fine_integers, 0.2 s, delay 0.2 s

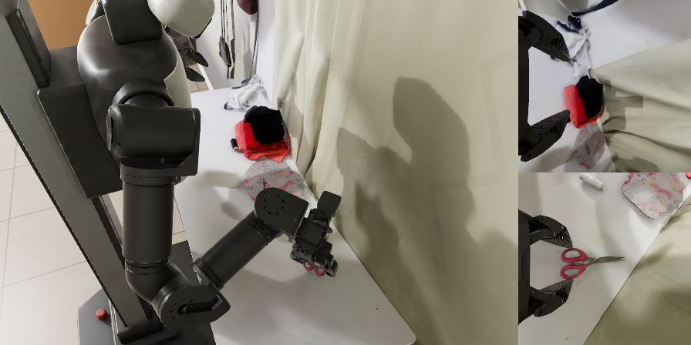R 322 -301 41, 24 19 -95, 64 -77 2, 63. L 264 450 232, 75 -31 -59, -39 -92 -1, 92. Camera -14 -755 931, 26 67 -70, 93 -37 0
32227,-30114,4131,-28331,-10340,-4534,6302,26421,44972,23169,26052,-5362,13276,9240

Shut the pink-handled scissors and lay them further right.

30672,-32027,3825,-28302,-10365,-4571,5582,26421,44972,23169,26052,-5362,13276,9240
